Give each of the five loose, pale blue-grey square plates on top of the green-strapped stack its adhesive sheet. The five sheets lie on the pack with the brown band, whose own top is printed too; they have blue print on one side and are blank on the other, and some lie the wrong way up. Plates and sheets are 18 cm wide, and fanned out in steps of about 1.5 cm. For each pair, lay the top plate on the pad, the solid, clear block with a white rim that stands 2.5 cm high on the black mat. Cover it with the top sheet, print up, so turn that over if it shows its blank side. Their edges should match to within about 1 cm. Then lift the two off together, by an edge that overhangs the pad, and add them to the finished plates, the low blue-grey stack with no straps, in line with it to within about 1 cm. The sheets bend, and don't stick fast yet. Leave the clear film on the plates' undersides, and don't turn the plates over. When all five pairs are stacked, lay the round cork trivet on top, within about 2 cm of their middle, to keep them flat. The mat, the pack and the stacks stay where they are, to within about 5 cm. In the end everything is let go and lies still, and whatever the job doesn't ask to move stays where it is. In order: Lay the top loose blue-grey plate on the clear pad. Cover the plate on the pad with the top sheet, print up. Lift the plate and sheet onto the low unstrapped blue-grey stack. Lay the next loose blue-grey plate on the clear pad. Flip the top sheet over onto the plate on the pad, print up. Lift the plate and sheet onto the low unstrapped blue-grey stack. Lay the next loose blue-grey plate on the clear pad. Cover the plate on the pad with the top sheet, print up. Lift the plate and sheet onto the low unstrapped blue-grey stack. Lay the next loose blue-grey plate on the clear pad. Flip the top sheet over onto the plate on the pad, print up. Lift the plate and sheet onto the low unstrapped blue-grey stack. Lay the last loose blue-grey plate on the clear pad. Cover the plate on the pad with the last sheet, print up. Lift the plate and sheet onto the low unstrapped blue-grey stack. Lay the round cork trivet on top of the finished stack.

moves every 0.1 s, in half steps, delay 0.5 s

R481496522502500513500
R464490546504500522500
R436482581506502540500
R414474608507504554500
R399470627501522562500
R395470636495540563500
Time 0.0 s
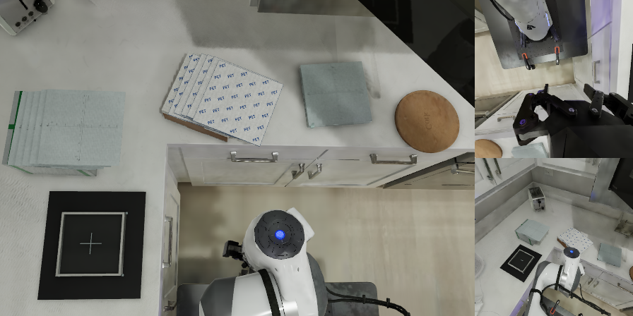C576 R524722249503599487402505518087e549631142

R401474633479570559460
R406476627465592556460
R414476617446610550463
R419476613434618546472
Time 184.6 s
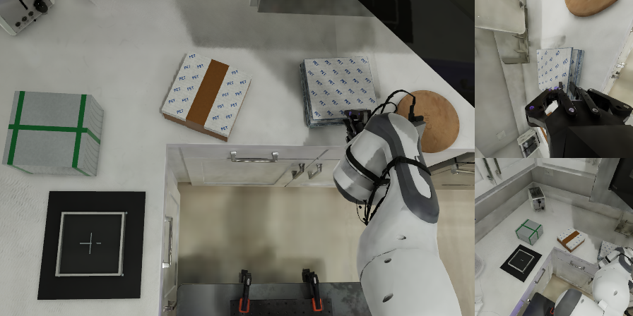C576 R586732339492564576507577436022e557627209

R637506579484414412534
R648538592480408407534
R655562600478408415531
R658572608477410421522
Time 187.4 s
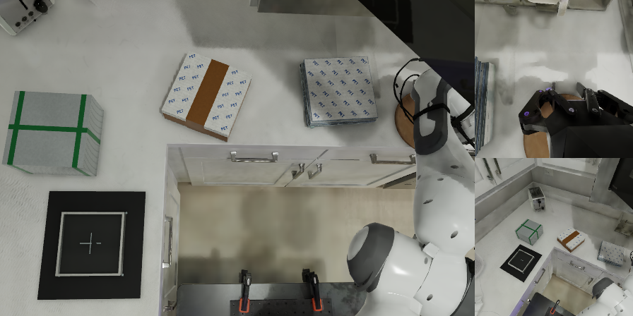C576 R650748371501587549600500499056e584666244

hold
hold
hold
R499500490
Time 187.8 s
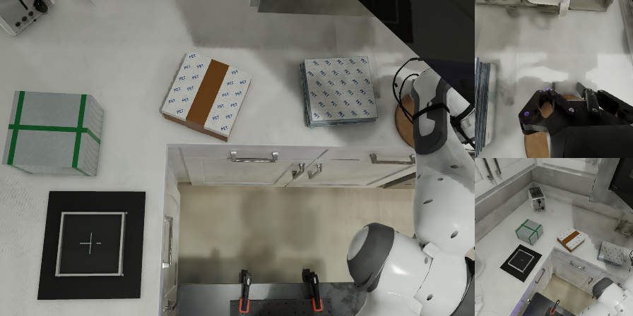C576 R649748372500587549600500499056e584666244

R497500480
R497500464
R496500448
R495496434
R491492425
R488492425
R487496427
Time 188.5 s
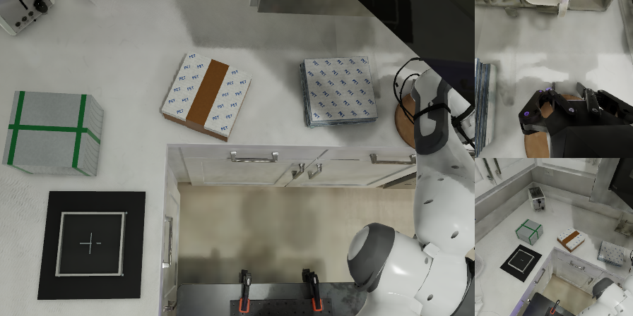C576 R650748372500587550600501499056e584665244

R486480442
R487466457
R489446458501500498500
R489434453503502499500
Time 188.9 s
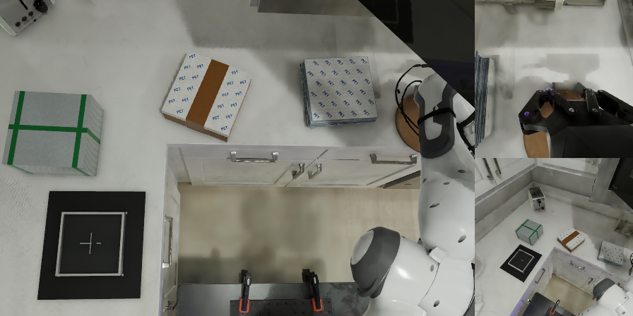C576 R651748367500586550600502498056e584662242

R492436418509516509490
R493444387515528519490
R497460346525548538493
R494472317531564551500
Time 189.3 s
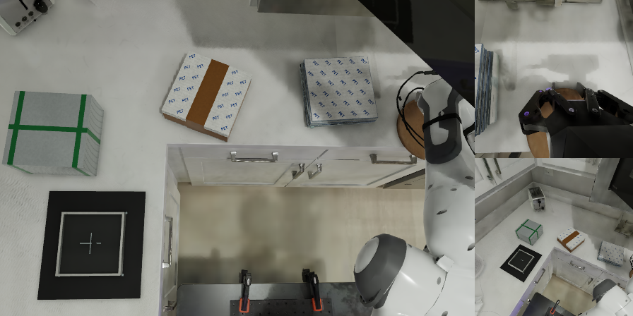C576 R650746362499586550600502498056e583656238

R490482295536574567500
R485488283538578577500
R482490281539574587500
R476492284540568594500
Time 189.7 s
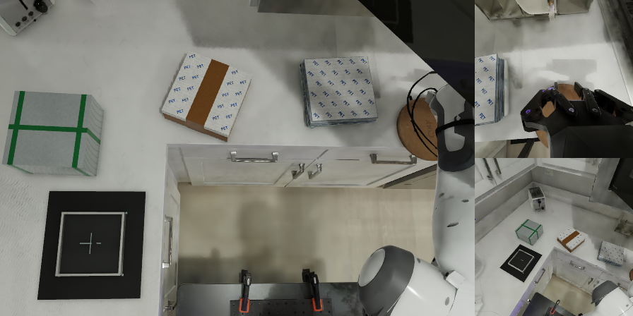C576 R651737356498583556599510489046e582649232

R475498298537558595500
R475504311535552596500
R473516344527540585500
R472524376520530572500
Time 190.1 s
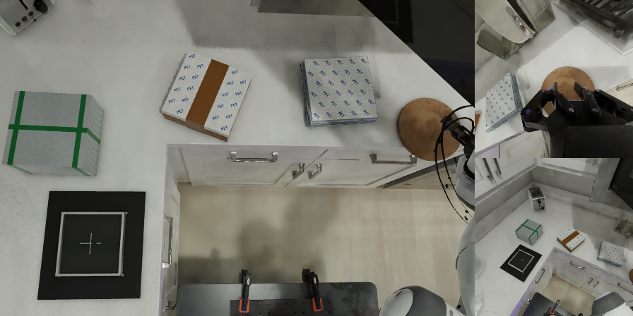C576 R655734336495569572582544463046e582639219

R469518422511518547500
R471512457504510527500
R473506479499504515500
R475502487498502508500
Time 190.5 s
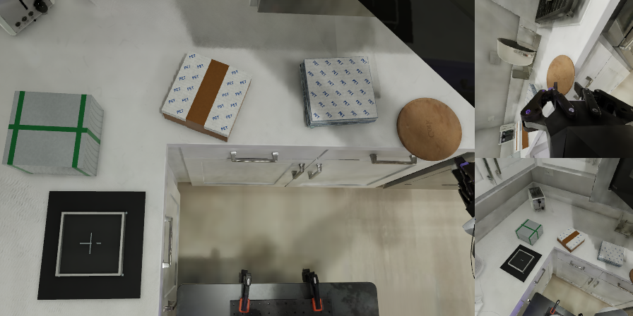C576 R657734306492546588531586459046e581631203

R478504486497502505500
R478504486495502504500
R480504487
R485500490
